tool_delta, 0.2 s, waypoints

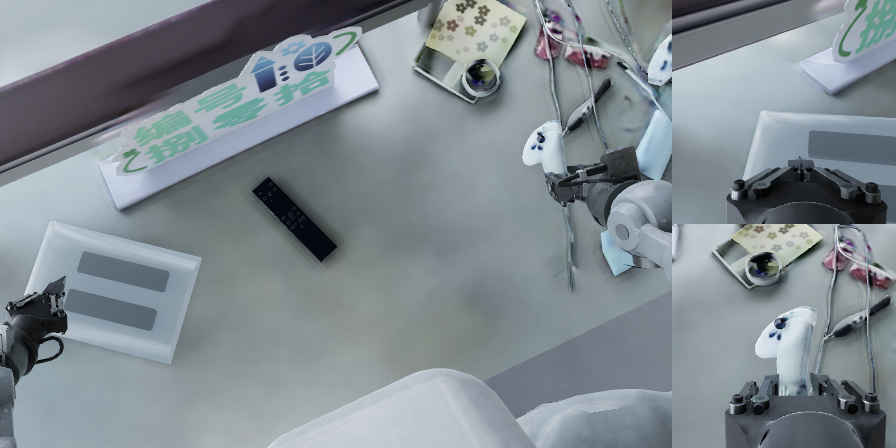R 359 1259 412, -14 87 48, 96 -1 29, 37. L -437 1297 244, 11 71 70, 99 0 -15, 0. Camera 1330, 0 97 25, 100 0 0

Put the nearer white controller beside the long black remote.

R511461504504500496463 L500500500500500500500
